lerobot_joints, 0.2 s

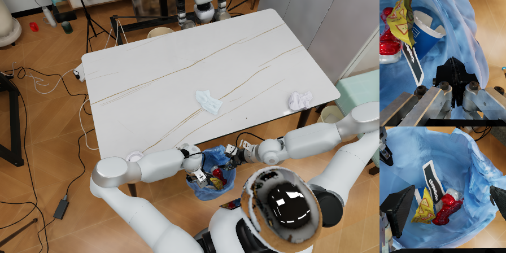R joints -127 -30 62 132 94 -14 21, 368 -96 724, 38 44 -82, 74 -67 -1, 85. L joints -31 -61 91 -108 1 2 52, 331 41 629, -7 -12 -99, -26 96 -10, 4. Camera -30 214 1936, 45 -16 -88, -34 -94 0
{"right_j1.pos": -126.8, "right_j2.pos": -29.8, "right_j3.pos": 61.9, "right_j4.pos": 132.2, "right_j5.pos": 94.2, "right_j6.pos": -14.4, "right_j7.pos": 20.9, "right_grip.pos": 83, "left_j1.pos": -31.2, "left_j2.pos": -61.4, "left_j3.pos": 91.3, "left_j4.pos": -107.6, "left_j5.pos": 0.6, "left_j6.pos": 2.4, "left_j7.pos": 52.5, "left_grip.pos": 4}

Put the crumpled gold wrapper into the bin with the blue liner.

{"right_j1.pos": -118.5, "right_j2.pos": -26.0, "right_j3.pos": 63.1, "right_j4.pos": 135.5, "right_j5.pos": 98.9, "right_j6.pos": -21.3, "right_j7.pos": 19.4, "right_grip.pos": 83, "left_j1.pos": -31.2, "left_j2.pos": -61.4, "left_j3.pos": 91.3, "left_j4.pos": -107.6, "left_j5.pos": 0.6, "left_j6.pos": 2.4, "left_j7.pos": 52.5, "left_grip.pos": 0}
